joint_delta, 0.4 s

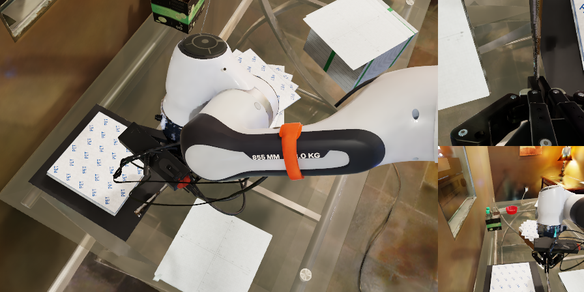R joints -48 60 72 -125 -55 124 103, 443 248 59, -21 17 -96, 68 73 -2, 6. Camera 151 201 801, 45 -6 -89, -3 -100 6

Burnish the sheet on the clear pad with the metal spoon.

R475492447492441545495495
